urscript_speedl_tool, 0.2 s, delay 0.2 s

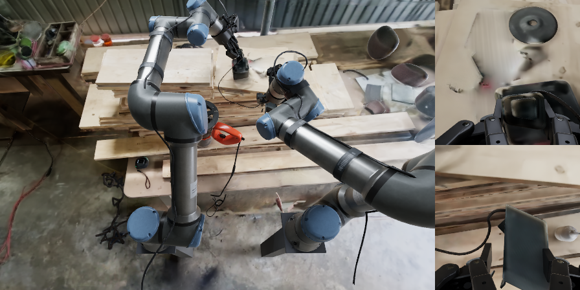R 210 808 650, -3 93 36, 100 5 -5, 52. L 90 755 900, 61 79 -1, -5 2 -100, 40. Camera 1139, -2 87 48, 100 2 0

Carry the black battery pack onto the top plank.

speedl(in_tool([0.194, 0.008, 0.038, 0.02, 0.01, -0.04]), a=5) # right
rq_move(218) # right
speedl(in_tool([0.042, -0.002, -0.056, 0.00, 0.00, 0.00]), a=5) # left
rq_move(255) # left
